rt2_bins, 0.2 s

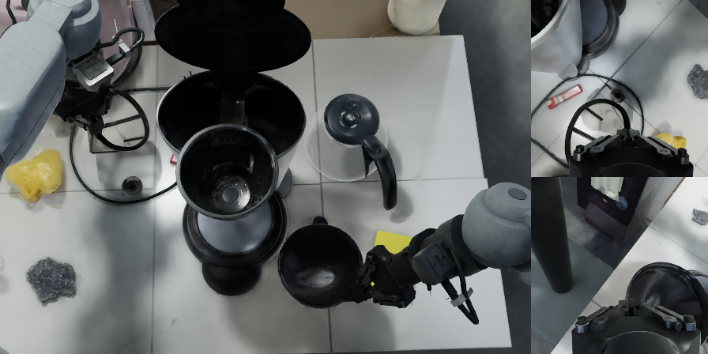R 318 -124 165, -13 54 -83, 81 54 22, 2. L 598 267 167, -16 3 -99, -65 75 13, 3. Camera 121 4 1244, 35 -1 -94, -3 -100 0

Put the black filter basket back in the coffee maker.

0 131 130 150 128 128 128 255 128 128 128 128 128 128 255
